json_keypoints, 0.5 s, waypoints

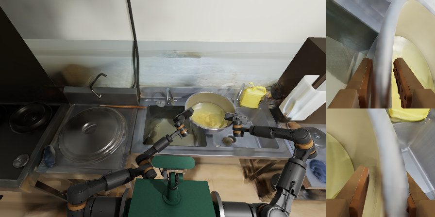R 658 -485 398, 67 -34 -66, -36 -93 10, 18. L 686 -122 397, 79 -29 -55, 17 -75 64, 16. Camera -107 23 1381, 64 3 -77, 4 -100 -1
{"right": {"points": [577.0, -444.9, 476.8, 664.8, -467.3, 395.8, 651.0, -503.0, 399.8]}, "left": {"points": [591.8, -87.2, 462.6, 689.2, -135.5, 408.7, 683.1, -108.1, 385.4]}}

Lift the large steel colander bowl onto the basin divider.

{"right": {"points": [578.1, -449.5, 472.4, 662.4, -480.4, 392.2, 655.3, -498.9, 394.3]}, "left": {"points": [591.3, -92.5, 458.9, 687.3, -134.9, 399.8, 683.9, -120.0, 386.9]}}
